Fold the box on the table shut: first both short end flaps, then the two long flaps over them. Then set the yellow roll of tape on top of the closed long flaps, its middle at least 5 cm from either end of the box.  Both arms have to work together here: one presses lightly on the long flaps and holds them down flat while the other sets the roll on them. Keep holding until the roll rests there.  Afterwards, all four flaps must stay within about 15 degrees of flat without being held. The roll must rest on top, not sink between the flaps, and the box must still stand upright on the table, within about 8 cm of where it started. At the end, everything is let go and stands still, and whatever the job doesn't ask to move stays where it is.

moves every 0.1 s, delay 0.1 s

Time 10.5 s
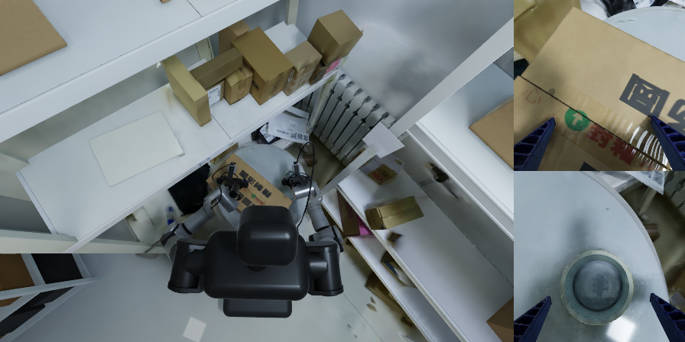C571 R557854362492583556599500514103e574768266 L470824353509578562599502484104e416767268

R498503500 L498504497
L498504497
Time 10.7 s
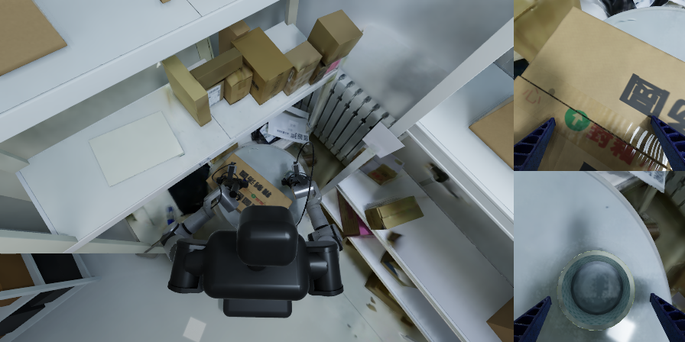C571 R557855363492583555599500514103e574768266 L470824353509578562599502484104e416767268

L498504498
L498504498
L498504497
L498504497
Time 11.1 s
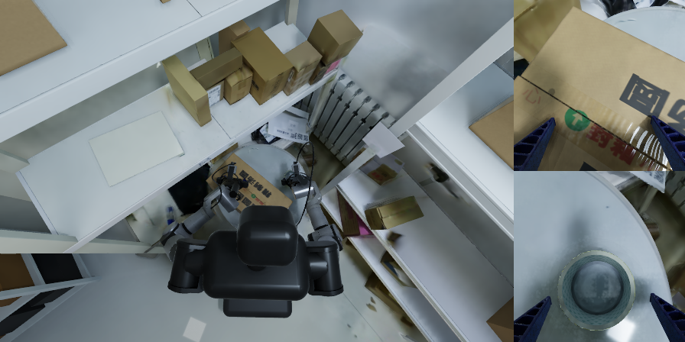C571 R557855363492583555599500514103e574768266 L470824353509578562599502484104e416767268

L498504497
L498503497
L498503497
R499505501 L498504497
R498509501 L498504497
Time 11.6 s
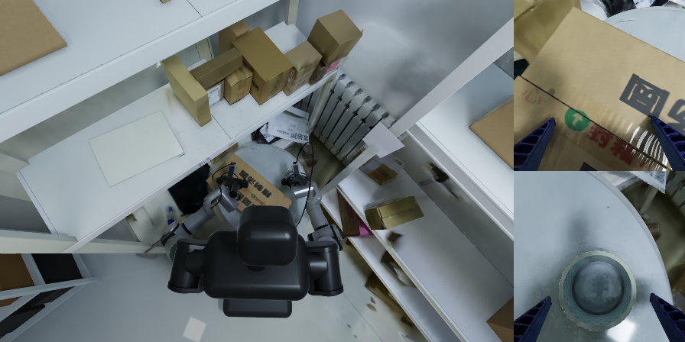C571 R556855363492583556599500514103e573768267 L470824353509578562599502484104e416767268

R498513501 L498504497
R498513503 L498504497
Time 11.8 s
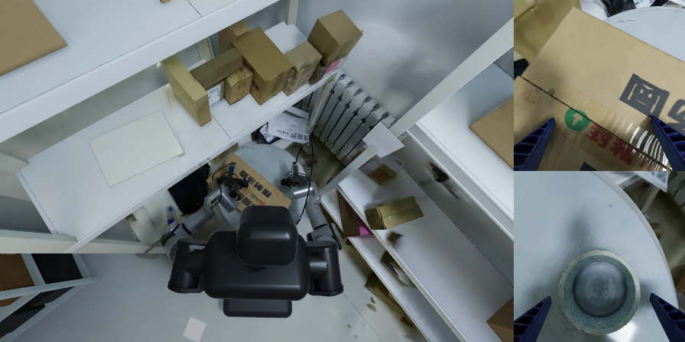C571 R556858363492583556599500514103e572768268 L470824353509578562599502484104e416767268

R499515504 L498504497
R500516505 L498504497
